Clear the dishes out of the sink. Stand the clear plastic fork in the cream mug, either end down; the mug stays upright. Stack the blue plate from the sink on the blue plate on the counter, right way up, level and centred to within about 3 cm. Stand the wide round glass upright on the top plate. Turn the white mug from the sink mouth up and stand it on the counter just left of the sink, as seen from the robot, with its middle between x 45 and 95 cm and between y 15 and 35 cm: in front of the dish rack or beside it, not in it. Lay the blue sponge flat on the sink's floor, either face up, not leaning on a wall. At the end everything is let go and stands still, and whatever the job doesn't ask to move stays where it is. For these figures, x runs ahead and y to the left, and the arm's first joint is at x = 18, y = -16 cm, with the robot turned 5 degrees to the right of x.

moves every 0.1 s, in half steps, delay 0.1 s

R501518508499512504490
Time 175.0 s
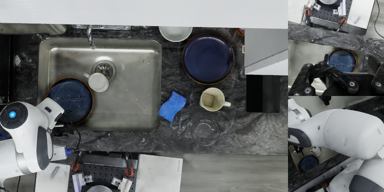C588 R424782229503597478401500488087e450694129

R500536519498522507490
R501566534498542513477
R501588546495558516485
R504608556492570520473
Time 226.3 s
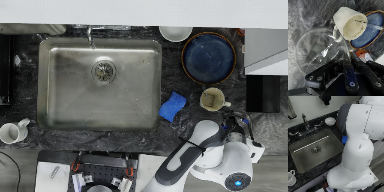C588 R578791255518583553450461578008e471695169

R458436662501506504492
R460458668499508504492
R469474671497510503492
R474490673496510501492
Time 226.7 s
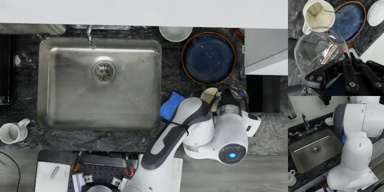C588 R570783280517582555452458577008e471696175

R477500677496510499492
R477520668494506500492
R479534661494504502492
R484558628492500503492
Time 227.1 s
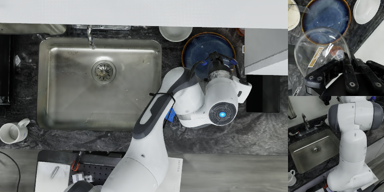C588 R563786304516583554453459578008e473702188

R488578597491496503492
R490600558487492506492
R491612535488488508492
R492602520491488510492
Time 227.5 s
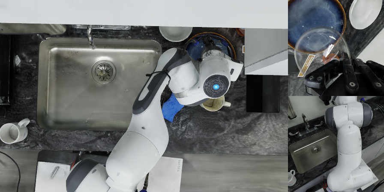C588 R560802315513586550451462579008e477711200

R494586513492486509492
R495558510496490506492
R495536510499492504492
R493516511501494502492
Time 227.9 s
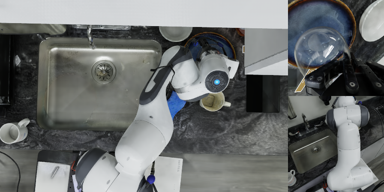C588 R560817315508588547449464578008e480717205

R493504511
R495496510
R496496508
R496496508
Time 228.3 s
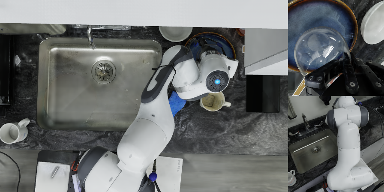C588 R560818316507588547448463577008e481718206

R496496506
R496496506
R496496506
R497496505
R499496503
R498496501
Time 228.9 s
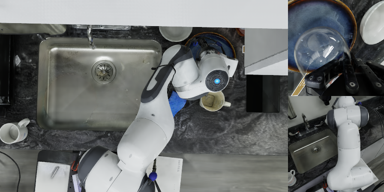C588 R560818317507588547448463577008e481718206

R500496500
R500496500
R500496500501500502524
R500496500501500502524
R499496498500500500523
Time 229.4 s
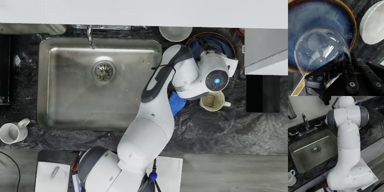C588 R560818317507588548448462577017e481718206

R499498496500500500514
R498502494498500501505
R498502494
R498502494
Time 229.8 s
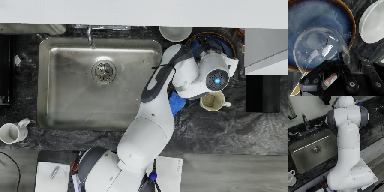C588 R559818317507588548448462576031e481718206

R498502494
R498502494
R499500496
R501500496
R501500496
R499478485
R495456474
R484434459496498501509
R473416444492496501509
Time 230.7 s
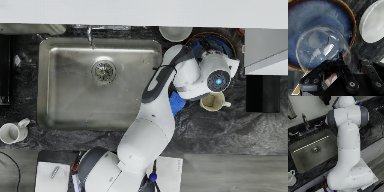C588 R561815316507588548448463577033e481716204

R451398424484492501528
R431386409475492502521
R415396393471490501536
R409410381468488500527
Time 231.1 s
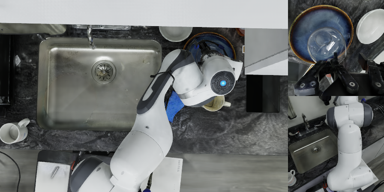C588 R555800306504592539443470576060e476708196

R406454365466484501527
R404490353466482499518
R408532347465480497510
R411558349467480496500
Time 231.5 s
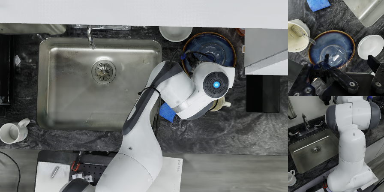C588 R544795287501598522435484574087e470700185

R415580356470480498500
R419590361472478497500
R432602380478480497500
R445610398484480497500
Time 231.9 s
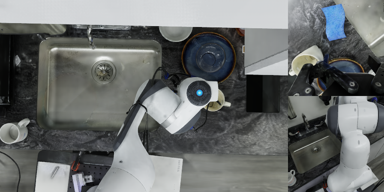C588 R533809267499600504427496569087e467696177

R464612430492484496500
R480612452497486497500
R492596477501490496500
R502586493503494495500
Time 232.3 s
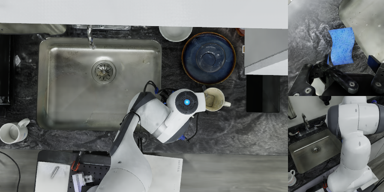C588 R527826256498600498423499564087e467696178

R506556506503496495500
R507532515505498496500
R506512519505498496500
R505502520508500497500
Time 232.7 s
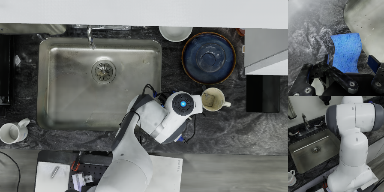C588 R528833254499600497422501563087e468698181

R505498520508500497500
R505498520508500497500
R503500516
R499502511
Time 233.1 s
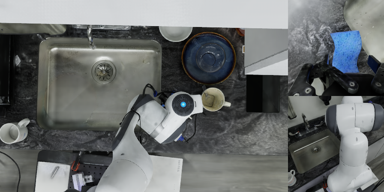C588 R528832256500600499422500563087e468698181

R498502507
R499504503
hold
hold
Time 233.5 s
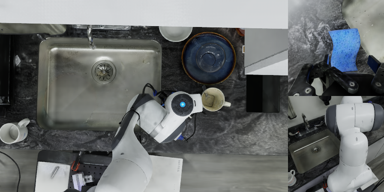C588 R528833257500600500422500563087e468698182

hold
hold
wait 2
R501518497500496500500
R501536497500492500500
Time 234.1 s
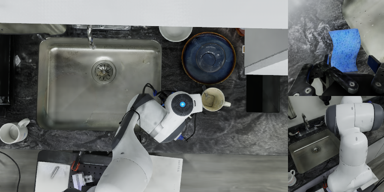C588 R528833257500600500422500562087e468698183

R501548497500492500500
R501554497498494501500
R501548497
R504538499
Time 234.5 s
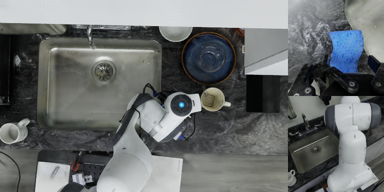C588 R528840256500600500420500560087e469700186

R506522498
R506510500
R506502500502500499460
R504498501502500499460
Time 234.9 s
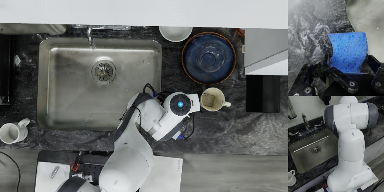C588 R528843256500600499419500559085e470701188

R504498501502500499460
R502498499500500500460
R502498499500500500460
R501498497500500500460
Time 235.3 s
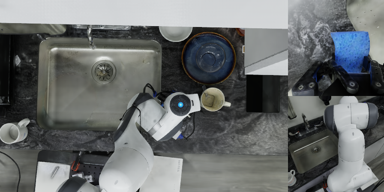C588 R528843256500600500419500559061e470701188

R501498497500500500460
R501498497500500500460
hold
hold
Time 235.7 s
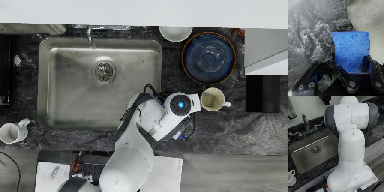C588 R529843256500600500420500559060e470701188

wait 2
R499482498
R497466499
R484444501
R472424503
R439426506496500501490
R411436511
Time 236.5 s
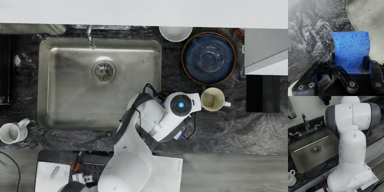C588 R528837258500600501419500558060e469699185

R369466517494502500490
R338492521493502498490
R324524522493502498490
R324546524493502498490
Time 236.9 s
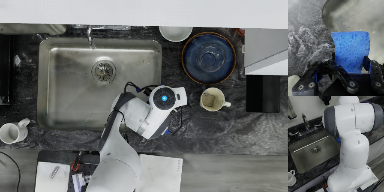C588 R508833263500600499418500557060e463697181

R357582519
R387610517
R428646512501506497490
R455672509502508499490
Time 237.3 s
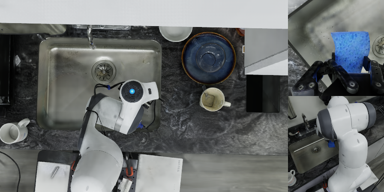C588 R487845265500600499417501556060e460699187

R473674509502508499490
R484664508500506500490
R495634510
R501606515
